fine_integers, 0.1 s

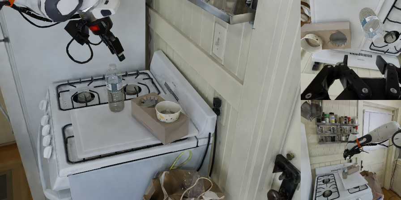R 717 8 302, 41 -5 -91, 11 99 0, 62. Camera 202 -880 779, 50 67 -55, 81 -59 1
71733,788,30186,1547,27087,-385,6152

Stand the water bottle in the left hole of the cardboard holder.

70085,3021,30252,2012,26851,-454,6166
